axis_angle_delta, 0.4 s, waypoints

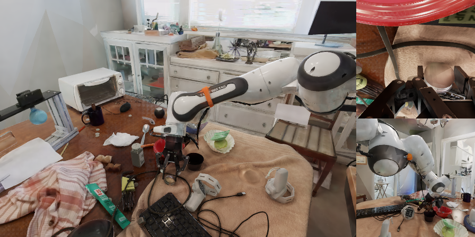R 697 99 33, -20 56 -80, -94 -34 0, 47. Camera 386 533 625, 45 -73 -51, -85 -52 -1

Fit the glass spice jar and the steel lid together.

position: 0.0 -0.1 0.0; rotation: -0.93 0.37 -0.01 0.5; gripper: 0.2
